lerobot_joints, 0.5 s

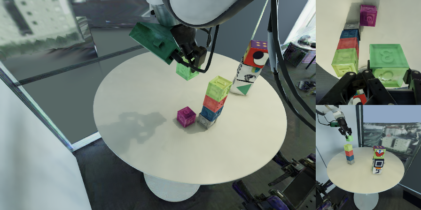R joints 18 16 4 -102 -25 111 123, 597 139 264, 7 -39 -92, 100 7 4, 50. Camera 294 433 518, 59 -35 -72, -53 -85 -2
{"j1.pos": 18.2, "j2.pos": 15.6, "j3.pos": 4.2, "j4.pos": -102.2, "j5.pos": -25.1, "j6.pos": 110.7, "j7.pos": 122.7, "grip.pos": 56}

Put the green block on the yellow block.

{"j1.pos": 14.5, "j2.pos": -1.4, "j3.pos": 2.3, "j4.pos": -122.6, "j5.pos": -23.7, "j6.pos": 115.8, "j7.pos": 113.2, "grip.pos": 11}
